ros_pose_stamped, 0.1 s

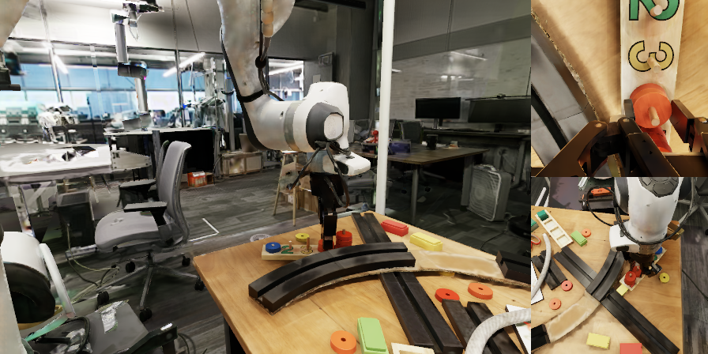R 581 111 38, 0 0 -100, 71 71 0, 36. Camera 83 -277 338, 62 75 -23, 77 -64 -3
pose: {position: {x: 0.5809, y: 0.1110, z: 0.0383}, orientation: {x: 0.383, y: 0.924, z: 0.001, w: 0.000}}
gripper: {position: 0.0357}

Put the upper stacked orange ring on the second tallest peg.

pose: {position: {x: 0.5787, y: 0.1115, z: 0.0381}, orientation: {x: 0.383, y: 0.924, z: 0.002, w: -0.001}}
gripper: {position: 0.0281}
